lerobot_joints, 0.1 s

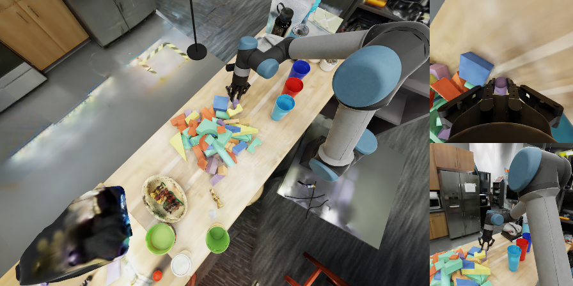R joints -205 -65 107 -120 -75 14, 555 -36 50, -7 32 -94, -66 -73 -20, 27. Camera 407 477 917, 14 -26 -95, -88 -47 0
{"j1.pos": -204.7, "j2.pos": -65.1, "j3.pos": 106.8, "j4.pos": -119.7, "j5.pos": -74.6, "j6.pos": 14.2, "grip.pos": 32}

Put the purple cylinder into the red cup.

{"j1.pos": -203.9, "j2.pos": -69.2, "j3.pos": 112.4, "j4.pos": -132.7, "j5.pos": -78.6, "j6.pos": 15.5, "grip.pos": 0}
